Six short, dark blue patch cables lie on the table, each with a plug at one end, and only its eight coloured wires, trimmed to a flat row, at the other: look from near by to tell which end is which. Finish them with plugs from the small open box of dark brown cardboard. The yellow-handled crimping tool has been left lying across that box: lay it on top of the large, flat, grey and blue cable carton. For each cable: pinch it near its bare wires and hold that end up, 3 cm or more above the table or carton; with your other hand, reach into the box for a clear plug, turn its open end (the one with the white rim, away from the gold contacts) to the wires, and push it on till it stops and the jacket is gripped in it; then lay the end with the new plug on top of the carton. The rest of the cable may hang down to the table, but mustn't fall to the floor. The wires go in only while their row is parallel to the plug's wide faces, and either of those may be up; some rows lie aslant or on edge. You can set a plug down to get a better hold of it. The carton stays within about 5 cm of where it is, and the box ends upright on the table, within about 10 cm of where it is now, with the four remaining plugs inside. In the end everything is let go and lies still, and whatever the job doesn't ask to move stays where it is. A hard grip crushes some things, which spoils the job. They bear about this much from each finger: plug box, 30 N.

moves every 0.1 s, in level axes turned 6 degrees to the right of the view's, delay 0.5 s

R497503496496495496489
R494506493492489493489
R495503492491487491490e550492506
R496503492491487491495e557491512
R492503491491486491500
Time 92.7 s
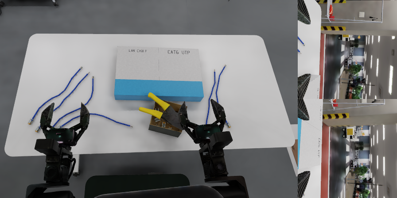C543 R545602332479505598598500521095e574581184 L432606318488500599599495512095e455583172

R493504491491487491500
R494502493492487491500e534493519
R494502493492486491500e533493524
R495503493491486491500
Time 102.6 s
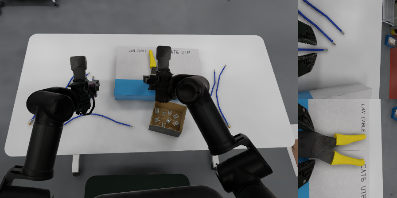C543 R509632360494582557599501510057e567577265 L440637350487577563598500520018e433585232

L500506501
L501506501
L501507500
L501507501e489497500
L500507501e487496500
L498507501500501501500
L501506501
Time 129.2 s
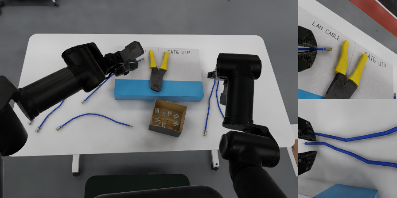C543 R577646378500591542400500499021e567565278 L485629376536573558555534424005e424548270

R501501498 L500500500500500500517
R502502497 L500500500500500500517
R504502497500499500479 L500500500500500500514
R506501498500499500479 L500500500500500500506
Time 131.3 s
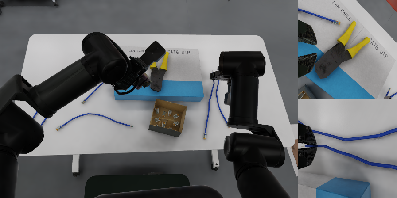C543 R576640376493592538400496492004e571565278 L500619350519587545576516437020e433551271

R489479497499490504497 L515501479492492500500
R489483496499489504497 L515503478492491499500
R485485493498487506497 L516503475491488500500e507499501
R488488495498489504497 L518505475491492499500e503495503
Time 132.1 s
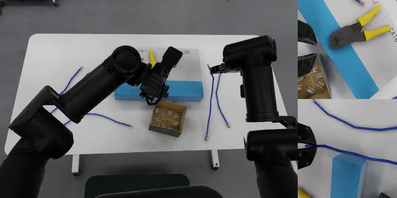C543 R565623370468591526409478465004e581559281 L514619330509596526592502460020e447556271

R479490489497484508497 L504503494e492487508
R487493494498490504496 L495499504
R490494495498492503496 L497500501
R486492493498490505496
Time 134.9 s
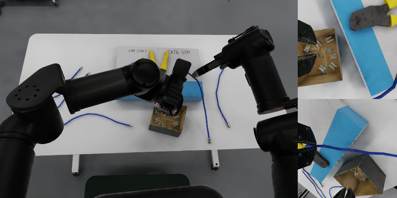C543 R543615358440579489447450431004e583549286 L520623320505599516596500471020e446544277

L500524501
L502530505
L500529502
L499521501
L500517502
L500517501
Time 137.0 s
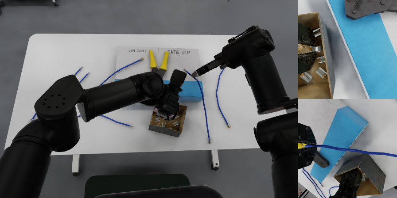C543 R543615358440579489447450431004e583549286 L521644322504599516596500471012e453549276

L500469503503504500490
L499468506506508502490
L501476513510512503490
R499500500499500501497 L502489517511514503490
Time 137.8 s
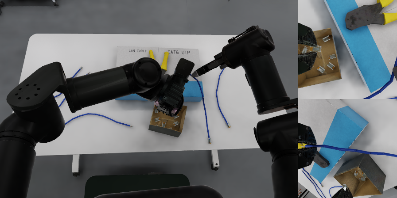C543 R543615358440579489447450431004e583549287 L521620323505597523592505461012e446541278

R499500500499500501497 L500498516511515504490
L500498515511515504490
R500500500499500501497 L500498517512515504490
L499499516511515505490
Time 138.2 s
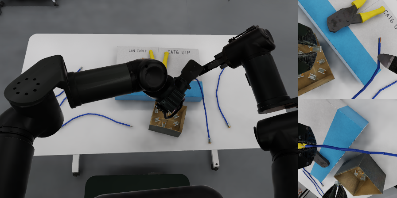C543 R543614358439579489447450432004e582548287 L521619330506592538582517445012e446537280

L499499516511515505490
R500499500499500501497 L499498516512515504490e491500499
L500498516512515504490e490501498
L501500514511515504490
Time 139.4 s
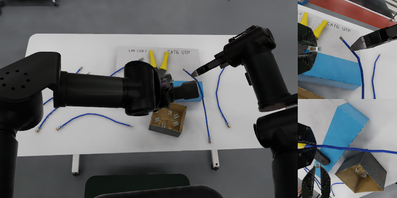C543 R543614358437577486449446433004e581546288 L523616352530567568530561427012e438532280

L495501518512514505490
R500500500499500501497 L497500518512514505490e494508497
L496502518511514505490e495511496
L497501518511513503490
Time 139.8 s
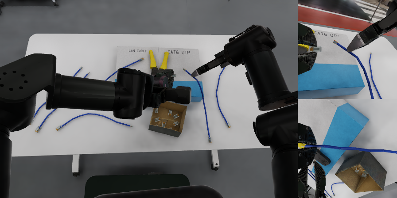C543 R543614358437576486449446433004e580545289 L525615358543556571512574434012e435531279

R500500500499500501497 L497501518511513504490
L499502516511513504490
L499501511507508503490
L500502503504504502490
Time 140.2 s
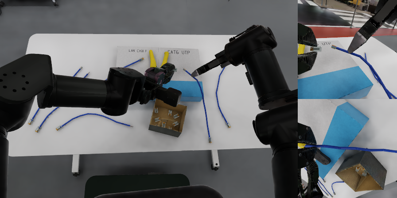C543 R543614358436576485450444434004e579544290 L526614365555547569493585447012e434532279

L506500497503504501490e498509497
R500499500499500500497 L508500496503504501490e498511497
L506500498502503500490
L507498498503503500490
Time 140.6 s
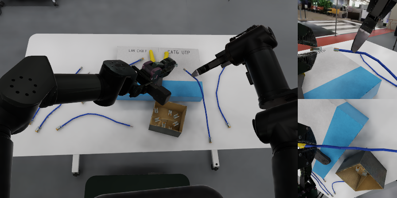C543 R543614358436575485450444434004e579543290 L525614370564540565482590461012e435535278

L507498499503503501490
L505500498502503501490
Le499506498
Le497505498
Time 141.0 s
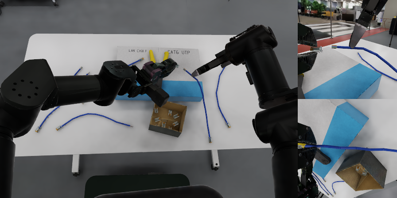C543 R543614358436575485450444434004e579543290 L528615369567539563478592466012e435538278

hold
hold
hold
L503498501504499497490
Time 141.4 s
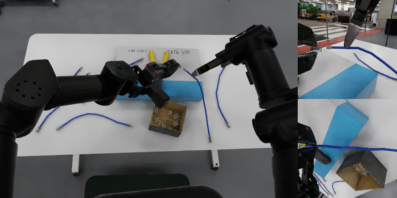C543 R543614358436575485450444435004e579543290 L530614368569538561476592470012e436538278

L506496500508500494490
L506500496506500495490
L503502497
L502501499
L502500499
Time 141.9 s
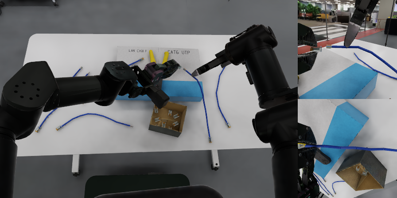C543 R543614358436575485450444435004e579543290 L530613369569535563478594472012e436540277

hold
hold
L502499498
L504499496
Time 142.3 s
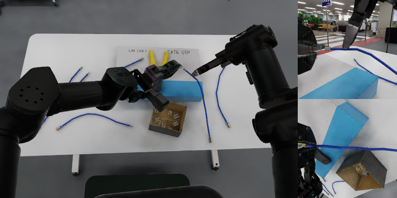C543 R543614358436575485450444435004e579543290 L531614368571529565482596477012e437543276

L504500497
L502500498
L502499498
L504500497e496507497
L504500497e496508496
L504500497
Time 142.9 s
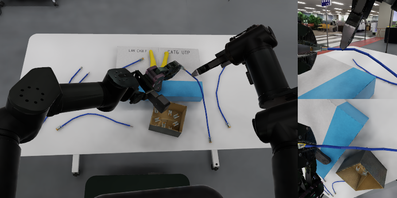C543 R543614358436575485450444435004e579543290 L533614367571529564482596477012e437543276

L505500496498499501490
L505500496497499503490
L505499495495500503490
L505499495494500502490
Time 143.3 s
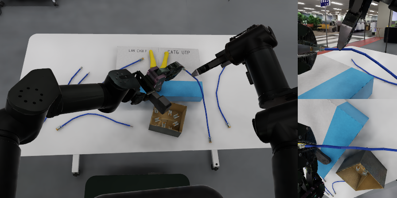C543 R543614358436575485450444435004e579543290 L534613366571528565482596477012e436544276

L506499495499499497490e498511495
L507499495504498492490e499522490
L507501494507498491490
L508501493509501493490
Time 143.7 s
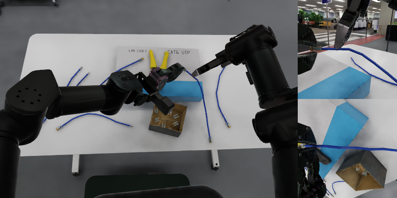C543 R543614358436575485449444435004e579543290 L535614365569533564480594473012e436545275

L510500493505504500490
L511500492500506506490
L513498491497504505490
L511498491495501502490
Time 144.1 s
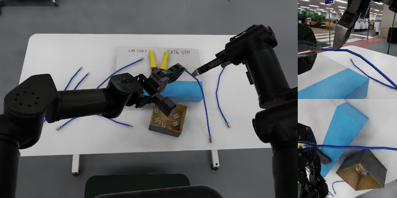C543 R543614358436575485449444435004e579543290 L536613364569526568487596477012e435547274

L512499490496500499490e499506497
L514499489498501498490e499510495
R498499500 L515499487498501497490
R498499500 L517498486499502498490
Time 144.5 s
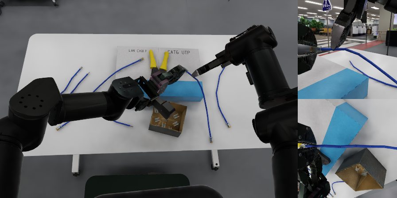C543 R543614358436575485449444435004e579543290 L537614364570527566482596480012e436549273

R498498500 L518498485499503498490
R497498501 L520498484499504498490
R497498501 L500500500500500500490
R497498501 L500500500
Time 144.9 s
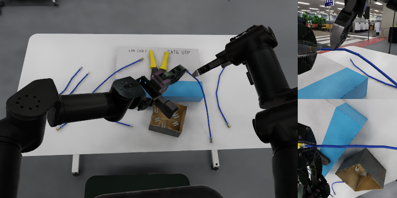C543 R544614358436576485449444435004e579543290 L537614364568529568483596476012e436550273

R497498501 L502500499
R498498501 L503500498
R498498500 L503500497
R498499500 L503500497
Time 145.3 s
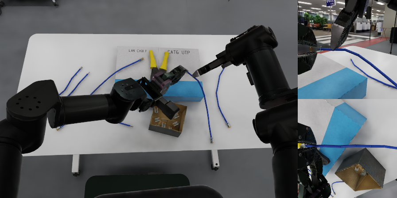C543 R544615357436575484449443435004e579543290 L537614363567529569483596476012e436550273

L503500497
L503501497500501500514
L503500497500501500510
L503500497500501500508
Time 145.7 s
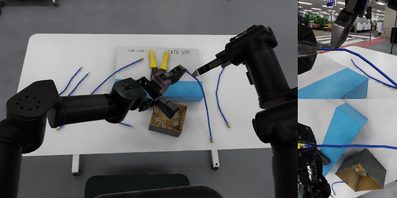C543 R543614358436576485449444435004e579543290 L537614364567529569483596476012e436550273

R504502500
R505502500 L499502501
R504502500 L499501501
R503501500
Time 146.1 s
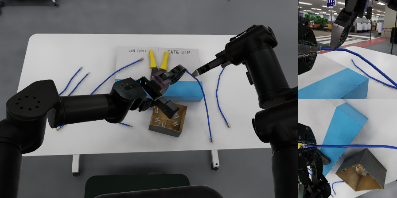C543 R542614358435575484450443435004e579543290 L538614363567528568483596477019e436550273

L498500500
L496500501
L489499501
L484497501
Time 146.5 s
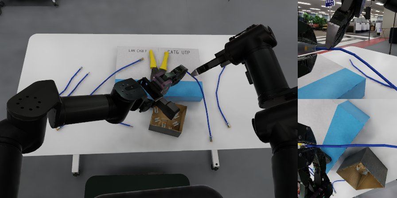C543 R542614358436575484450443435004e579543290 L538614363567529568483596477020e436550273

L474495505
L468494508
L475496508e483499494
R498502500504498498497 L476498510499498499500e488502494
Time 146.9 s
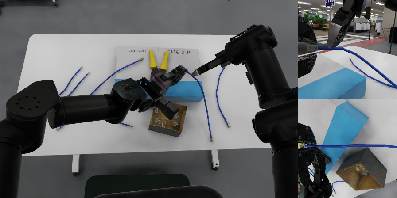C543 R543614358436575485450444435004e579543290 L537614363567529568483596476020e434550272

R497504500508497495497 L473500513497497498500
R496505499509495495497 L464501519497496499500
R495505499511494494497 L464502512494493496500
R494506500513494492497e507528482 L462504504490489493500
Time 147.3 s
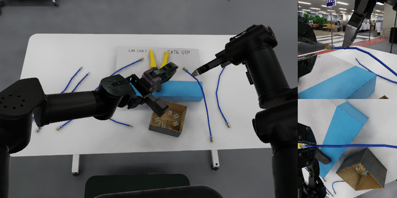C543 R543614358436575485450444435004e580544289 L526613365567529568482596477020e428548271

R493507499514493492497e504530481 L465506497488488492500
R488508497514493494497 L469505495487488493500
R491509498514494493497 L470503495487488493500
R493509498514494492497 L470502495488488492500e480505483
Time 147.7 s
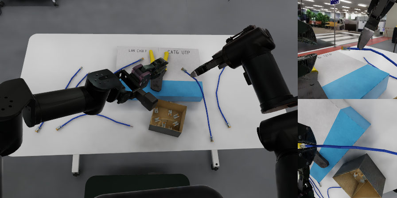C543 R542616358443582492449457425004e585550285 L514614370564531570487595470020e422548269

R493515498513493492497 L469502495488488492500e481506482
R492520498512493492497 L469503495488487492500
R494527497508496495497 L469501496488487492500
R494530496504497498497 L469502495488488492500
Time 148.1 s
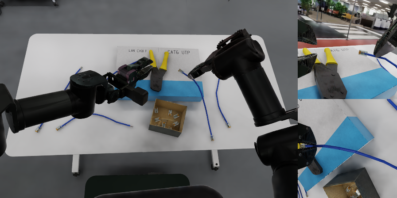C543 R540619359454588505452480414004e587559279 L500617368555538574504588452020e414549264

R497519497 L468502496488488493500
R499507498 L468502496488488493500
Re495503499 L469501496489488492500
Re495503499 L468502496488488493500
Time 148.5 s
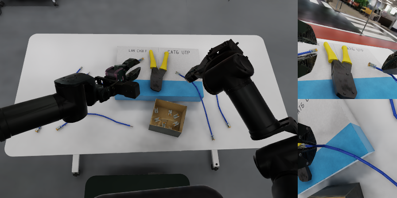C543 R537626359462591518458500409004e589565273 L487619366546547576522576439020e407549258

R497501499 L468503496488488493500
L469500497489488493500e492500490
L467502497488487493500
L468502496488487492500
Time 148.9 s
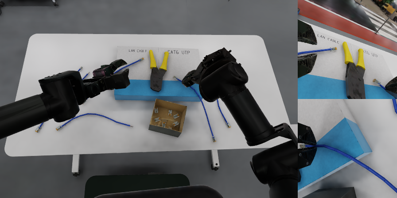C543 R537630359463591518459502409004e588568271 L474621363539555574541561433020e402548253

L467502497488487493500
L465503497488487493500
L466503498488488493500
L463504498489487493500
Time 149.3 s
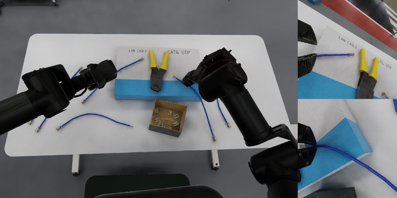C543 R537631359462591518459501409004e587568271 L462623361532565569558544431020e398547250

L464508498489487493500
L466512497490489494500
L475511498493492496500
L482510499495494497500
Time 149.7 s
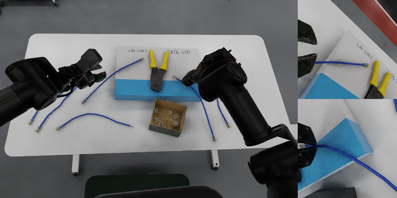C543 R537631359462591518459501409004e587568271 L449626358528574561573524436020e396546249

L486511499495495497500
L486510499496496498500
L489508499497497498500
L492506499497497498500e503506500
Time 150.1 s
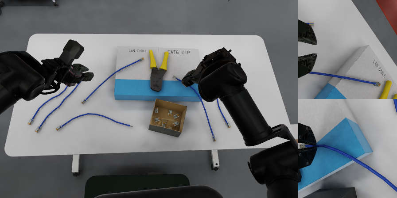C543 R537631359462591518459501409004e587568271 L436630357526580554583510446020e396545249

L493505500498497499500
L495504500499498498500
L494504500498498499500
L493504500498498499500
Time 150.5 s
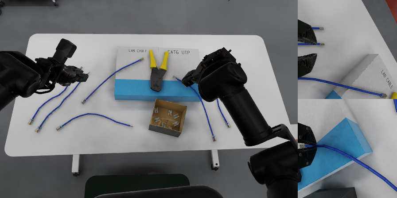C543 R537631359462591518459501409004e587568271 L431634356526582551586504450020e397546249

L495502501
L497501501
hold
hold
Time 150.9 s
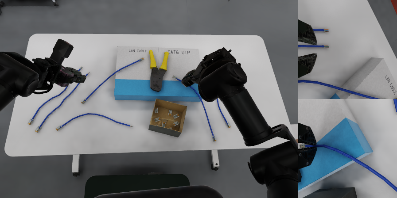C543 R537631359462591518459501409004e587568271 L429636355525583549588501452020e398547249

hold
R500500500500500500517 L501510504499500499500
R500500500500500500517 L503520508
R500500500500500500514 L502520504
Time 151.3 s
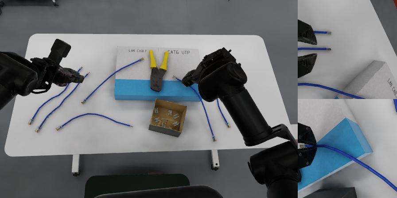C543 R537631359462591518459501409004e587568271 L428637355526583549588500453020e399548250

R500500500500500500506 L500514500
R502485498 L498509499
R504470496 L500507499
R505463498501499499500 L500507499
R498474487501492497500 L500505500499500500480
R490485476501485495500 L500502499499500501480
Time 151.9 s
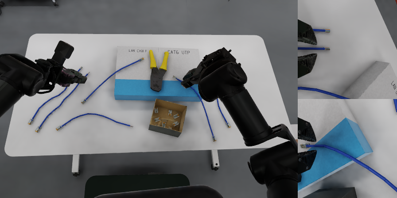C543 R537631359462591518459501409019e588568271 L428643357526584548588499453020e402550252

R486495470500482494500 L501501499500500500486
R486498471500482493500e515487503 L502502498
R487499471501482493500e515485505 L500502498
R487499471501482494500 L500502498
